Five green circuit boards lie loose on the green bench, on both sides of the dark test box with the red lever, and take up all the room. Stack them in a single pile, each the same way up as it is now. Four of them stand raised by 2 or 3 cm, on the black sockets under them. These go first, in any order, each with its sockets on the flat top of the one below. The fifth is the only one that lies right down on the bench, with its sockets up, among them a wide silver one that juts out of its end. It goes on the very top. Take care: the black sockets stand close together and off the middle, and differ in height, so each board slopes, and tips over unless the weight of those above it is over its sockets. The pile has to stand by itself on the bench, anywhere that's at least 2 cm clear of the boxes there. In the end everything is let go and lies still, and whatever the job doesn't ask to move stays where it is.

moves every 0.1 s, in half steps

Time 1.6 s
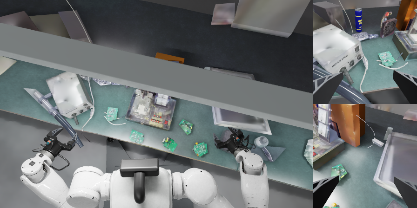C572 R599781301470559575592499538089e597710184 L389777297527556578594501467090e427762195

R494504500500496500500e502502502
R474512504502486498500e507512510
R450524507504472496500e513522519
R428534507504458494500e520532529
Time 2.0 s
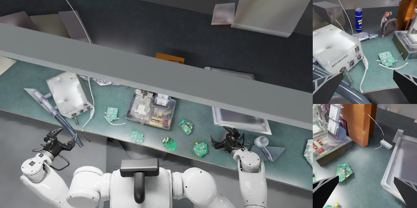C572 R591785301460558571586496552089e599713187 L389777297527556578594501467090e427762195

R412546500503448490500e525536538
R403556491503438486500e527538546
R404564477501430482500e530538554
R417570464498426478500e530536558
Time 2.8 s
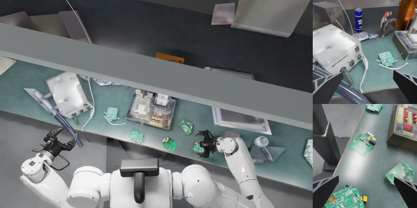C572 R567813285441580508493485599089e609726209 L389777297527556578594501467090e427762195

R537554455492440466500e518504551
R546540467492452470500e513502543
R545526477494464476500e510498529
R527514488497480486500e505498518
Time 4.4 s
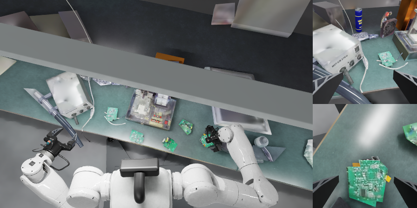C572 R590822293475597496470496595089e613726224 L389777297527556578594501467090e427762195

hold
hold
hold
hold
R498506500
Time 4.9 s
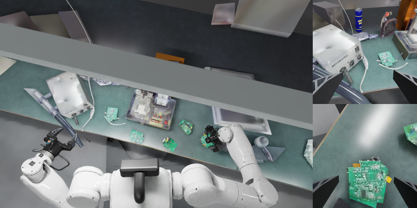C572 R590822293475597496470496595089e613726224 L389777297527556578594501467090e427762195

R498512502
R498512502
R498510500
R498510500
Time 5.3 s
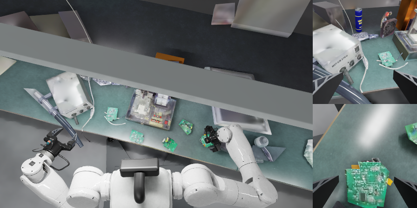C572 R590825293475597496470496595089e613727225 L389777297527556578594501467090e427762195

R498510500
R498510500
R498510500
R498510500
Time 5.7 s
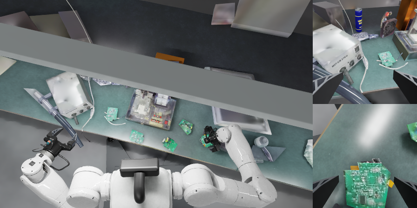C572 R589826293475597496470496595089e613727225 L389777297527556578594501467090e427762195

R498508500
R500508500
R500508500
R498508500
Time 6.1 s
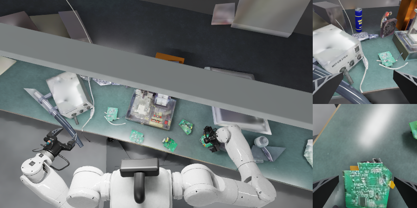C572 R589828293475597496470496595089e613728226 L389777297527556578594501467090e427762195

R496510500
R498510500
R498508498
R498508500
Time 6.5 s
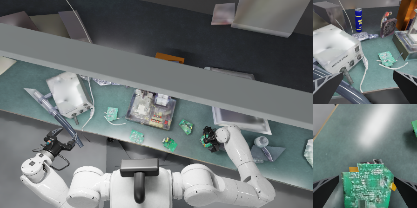C572 R589830293475597496470496595089e613729226 L389777297527556578594501467090e427762195

R498506500
hold
hold
hold
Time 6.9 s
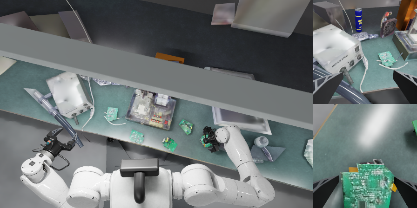C572 R589830293475597496470496595089e613729226 L389777297527556578594501467090e427762195

R498500500502500500474
R498500500502502500474
R498500498500502500486
R500500500500500500487
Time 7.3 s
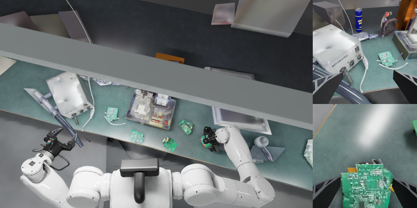C572 R589830293475597497471495595077e613729226 L389777297527556578594501467090e427762195

R500500500500500500487
R500500500500500500487
R500492500
R500484500
R496468502500504500490
R492454503500510498490
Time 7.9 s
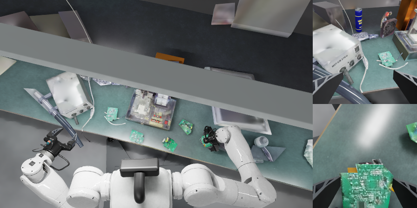C572 R588827293474597497472496596077e613728225 L389777297527556578594501467090e427762195

R482460505502520496490
R472472506502526496490
R464478502500528496490
R466478504502528496490
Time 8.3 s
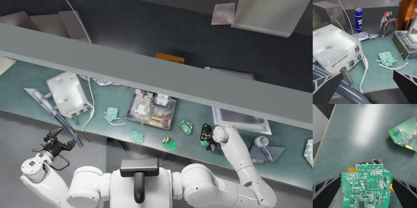C572 R583820294479598502493496600077e612728221 L389777297527556578594501467090e427762195

R466478504502528496490
R466478504502528496490
R478486505502514498490
R492494503
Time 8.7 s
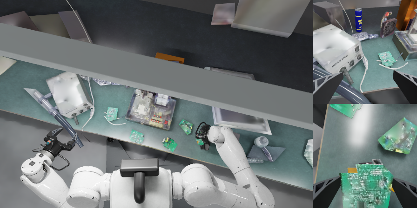C572 R578816295482598506508496600077e611730219 L389777297527556578594501467090e427762195

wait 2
R500498502e502498502
R498498504500502502490e504492506
R497494510502502504490e509484511
R497492516502504504490e513474515
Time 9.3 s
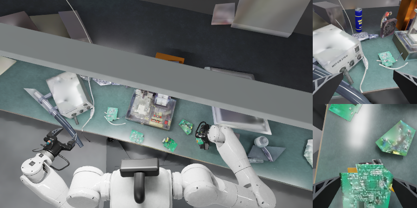C572 R577815296479598507510495599077e612727221 L389777297527556578594501467090e427762195

R495490520504506504490e516468523
R494488524504506506490e518460529
R490486527502508506490e519456537
R490486533504510504490e517452543
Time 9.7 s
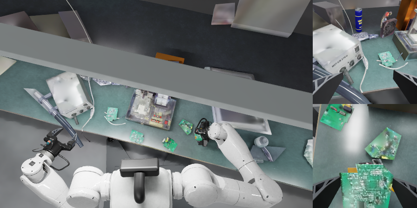C572 R575813301475596511515493599077e615721226 L389777297527556578594501467090e427762195

R486486535504510504490e513450549
R487488537502512504490e512448555
R485490539502514502490e506448562
R483494539502514500490e503450566
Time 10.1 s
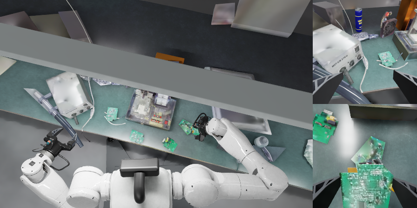C572 R570810310473595517527491596077e617709238 L389777297527556578594501467090e427762195

R481496537500514500490e497452572
R479500538498514498490e491458575
R480506533498516496490e485460577
R476510530498516494490e479466578
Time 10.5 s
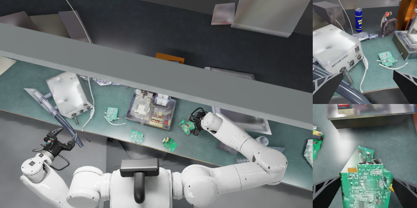C572 R566810317475595519538492592077e616701251 L389777297527556578594501467090e427762195

R477516522495514492490e475472576
R475518518495512490490e469478574
R477520512495512488490e467484570
R474522508495510488490e464488567
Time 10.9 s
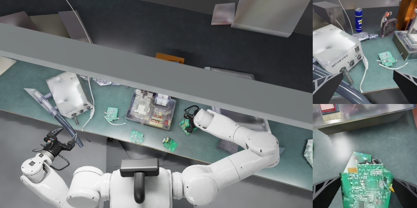C572 R560814320484597518549492587077e609697268 L389777297527556578594501467090e427762195

R478522502493510488490e464494561
R480520497493508488490e466496552
R482520495495506490490e467498546
R484518495495504492490e471500540
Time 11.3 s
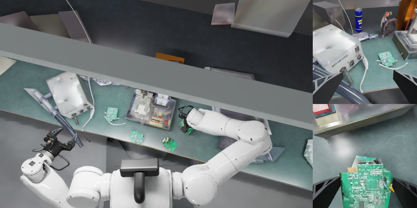C572 R557818320491599515554492584077e603696278 L389777297527556578594501467090e427762195

R488514495495502492490e476502530
R492510497497502492490e481502521
R494506498e489502513
Re496500504
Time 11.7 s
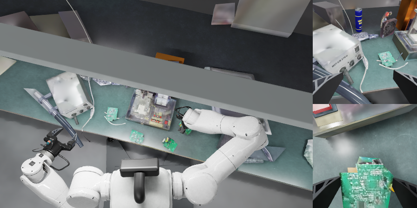C572 R555820318496599513555492583077e599696282 L389777297527556578594501467090e427762195

hold
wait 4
R498502500
R496506500
R496508502
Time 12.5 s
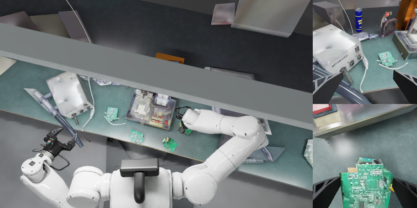C572 R554821319496599513555491583077e599697283 L389777297527556578594501467090e427762195

R496506502
R496506502
R498506500
R498508500
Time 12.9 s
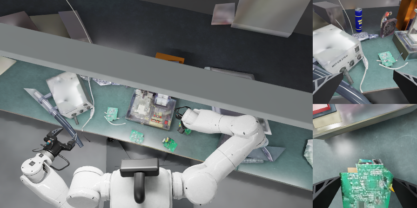C572 R554822319496599513555491583077e598698284 L389777297527556578594501467090e427762195

R498508500
R498508500
R500508500
R500506500
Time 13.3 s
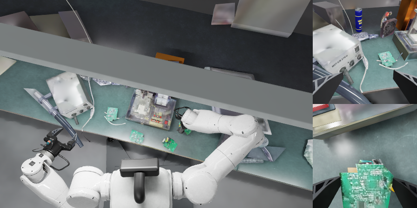C572 R553824319496599513555491583077e597699285 L389777297527556578594501467090e427762195

hold
R500502502
R500504502
R500504500
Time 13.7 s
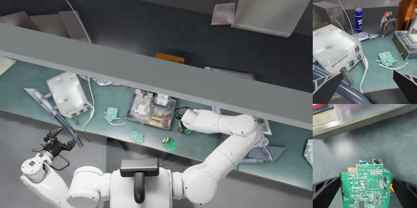C572 R554824319496599513555491583077e597699285 L389777297527556578594501467090e427762195

R500504500
R500504500
R498504500
hold
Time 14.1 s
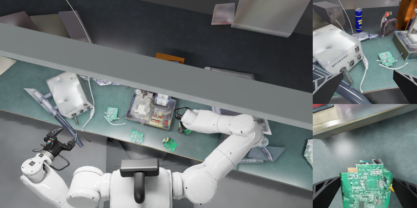C572 R553825319496599513555491583077e597699285 L389777297527556578594501467090e427762195

R500504500
R500504500
R500504500
R500500500
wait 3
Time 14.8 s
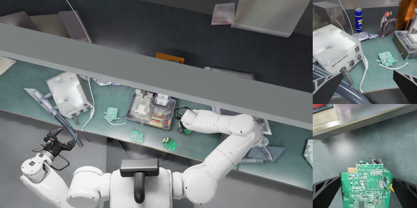C572 R553825319496599513555491583077e597700285 L389777297527556578594501467090e427762195

R500500500500500500514
R500500500500500500514
R500500500500500500510
hold
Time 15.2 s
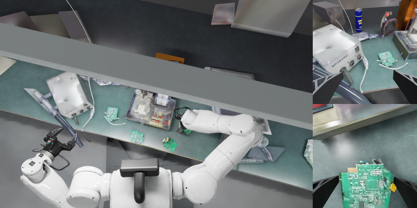C572 R553825319496599513555491583089e597699285 L389777297527556578594501467090e427762195

hold
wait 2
R500492500
R500484500
R511462481500500504500
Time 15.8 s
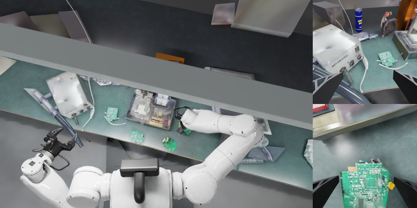C572 R553824319496599513555491583089e597699285 L389777297527556578594501467090e427762195

R519442463500498506500
R530436442501498510500
R535438429503498514500
R539442423501500516500
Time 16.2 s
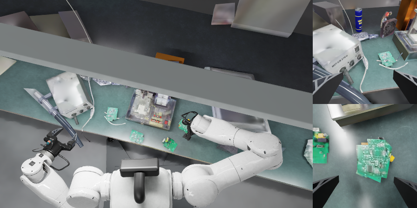C572 R560811309491599514552493585089e610693265 L389777297527556578594501467090e427762195

R533442424501500518500
R525442424503500520500
R546430411503498516500e445308464
R571422399501500512500e425304453
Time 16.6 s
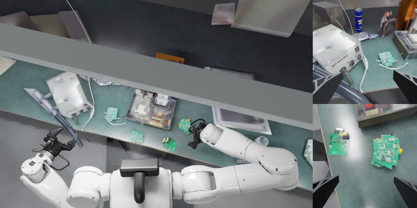C572 R564799293475596516550499587089e611676248 L389777297527556578594501467090e427762195

R577426402501502508500e418338443
R550462444
R517492481
hold
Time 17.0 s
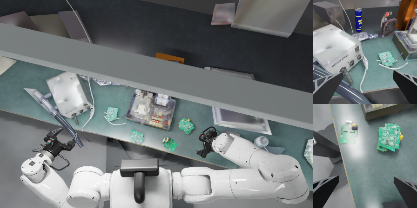C572 R572792284474595516551500586089e602658242 L389777298527556578594501467090e427762195

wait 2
L500500504e500500500
L503504516502498498500e498502504
L508508536504496496500e496504506
L514512551506496494500e495504510
L518516563506496494500e491506515
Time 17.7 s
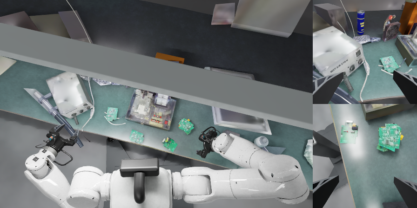C572 R572792284474595516551500586089e602658242 L390779305525553581596499470090e427763197

L525522570505494492500e491508519
L533528578505492490500e491508519
L542536579501492490500e489508521
L549544577497492490500e488508523
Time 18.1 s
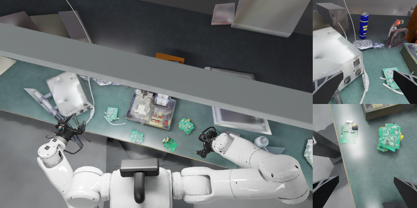C572 R572792284474595516551500586089e602658242 L397786321522550584597494478090e425764201

L555548574495492490500e488508525
L561556566493492490500e488508525
L566562558489492493500e490508525
L571570545486494495500e490506525
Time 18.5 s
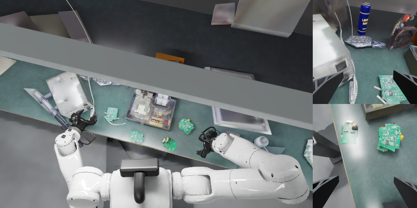C572 R572792284474595516551500586089e602658242 L409798334519554582598487486090e423766205

L573570535486496499500e490506525
L570572523484496501500e490504523
L569568513482498503500e489504521
L562564504482500505500e489504521
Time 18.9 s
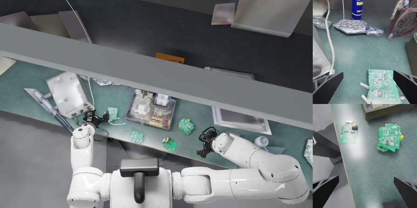C572 R572792284474595516551500586089e602658242 L422813338515564575599487491090e421767209

L556556498484500507500e491504519
L546550493484500507500e493502515
L537540491488502507500e495502512
L526528492492502507500e497500508
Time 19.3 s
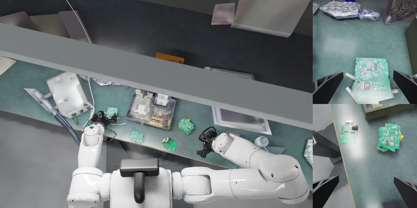C572 R572792284474595516551500586089e602658242 L430822337511571569599491493090e420767212

L516516495e496500504
L506506500e498500502
hold
hold
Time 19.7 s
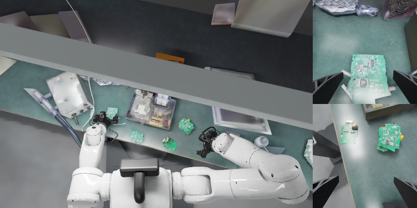C572 R572792284474595516551500586089e602658242 L432824336511573568599492492090e420767212

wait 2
L500506504
L503512508
L502510506
L503508508
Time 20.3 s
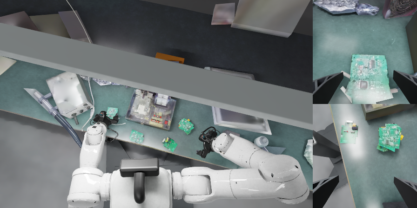C572 R572792284474595516551500586089e602658242 L432826337511573568599493492090e420768214

L505510508
L507510508
L504510506
L502508506
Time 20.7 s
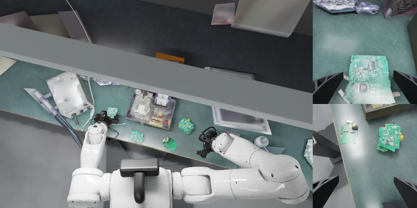C572 R572792284474595516551500586089e602658242 L432828338511573568599493492090e420768215

L504508504e491498509
L504508504e489498509
L500508504
L500506504
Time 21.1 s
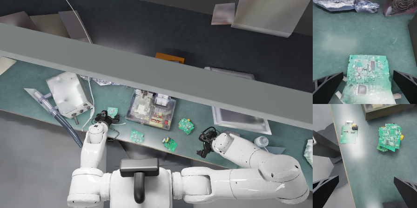C572 R572792284474595516551500586089e602658242 L433829339511573568599493492090e419768216

L500506504
L500508502
L500508502
L502504502
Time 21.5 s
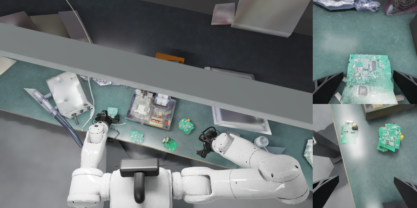C572 R572792284474595516551500586089e602658242 L433831340511573568599493492090e419768217

L502504502
L502506504
L502508504
L502506504
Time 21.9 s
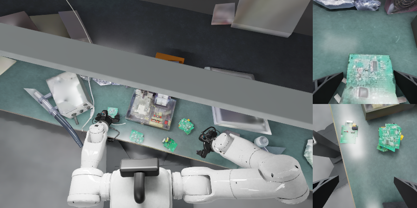C572 R572792284474595516551500586089e602658242 L433832340511573568599493492090e419768218

L502506502
L504504502
L504502502
Le492498503
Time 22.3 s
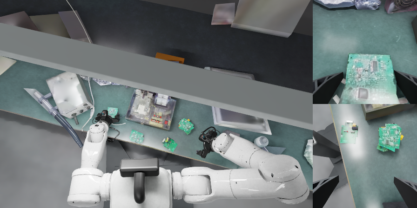C572 R572792284474595516551500586089e602658242 L433833341511573568599492492090e419768218

Le492498503
hold
hold
hold
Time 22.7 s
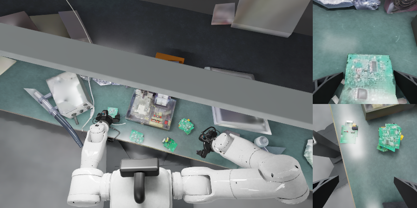C572 R572792284474595516551500586089e602658242 L433833341511573568599493492090e418768218

L500500500500498500471
L500500500500498500471
L502500500500500498484
L500500500500500500486
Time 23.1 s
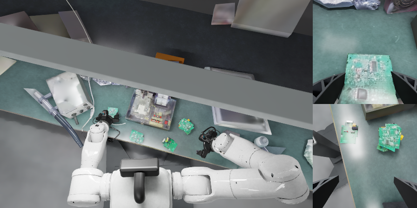C572 R572792284474595516551500586089e602658242 L433833341511573568599492493076e418768218

L498500500500500500486
L498500500500500500486
L498492500
L500484500
L509456483
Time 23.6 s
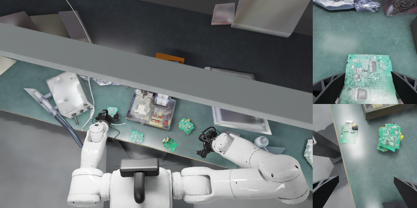C572 R572792284474595516551500586089e602658242 L433830340511573568599492493076e418768217

L518436465
L532432444
L545438427
L557442420
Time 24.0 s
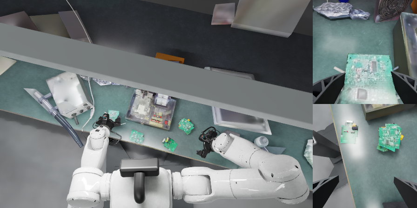C572 R572792284474595516551500586089e602658242 L440816329510572568599493493076e420765206

L561442424e512476437
L572440435e515480449
L578440441
L585438452
